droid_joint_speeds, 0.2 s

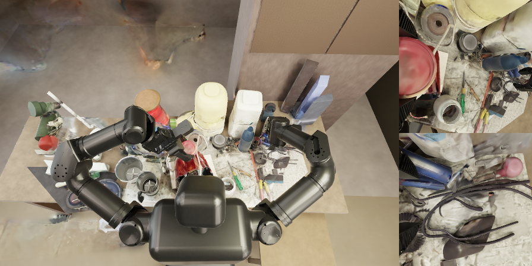R joints 54 -130 -34 -95 144 -35 -55, 471 -416 81, -3 -11 -99, -99 15 1, 60. L joints 56 129 97 -119 141 74 23, 330 48 328, 21 -48 -85, -92 -39 -1, 77. Camera -88 2 1229, 49 0 -87, -1 -100 0

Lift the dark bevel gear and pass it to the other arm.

[-0.39, 0.07, 0.52, -0.88, 0.88, 0.35, 0.23, 0.37, 0.00, 0.00, 0.00, 0.00, 0.00, 0.00, 0.00, 0.37]
